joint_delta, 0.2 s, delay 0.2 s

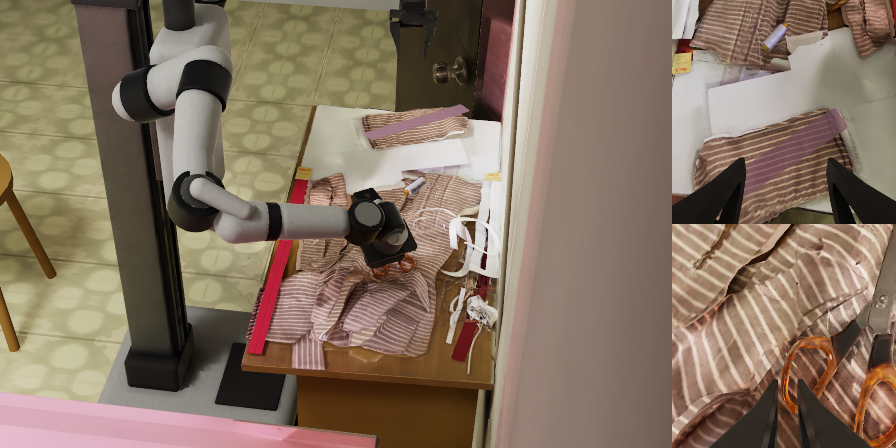R joints -29 66 -34 -107 -1 -16 -85, 432 -210 46, -26 36 -90, 82 57 -1, 12. L joints -73 81 -73 -91 42 -9 -73, 444 295 196, 5 -64 -77, -100 -8 0, 51. Torso joints 529. Base. Camera 592 -1773 1453, -11 76 -64, 99 15 0

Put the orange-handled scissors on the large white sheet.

R487499476514493496513499 L500500500500500500500501 B500500500
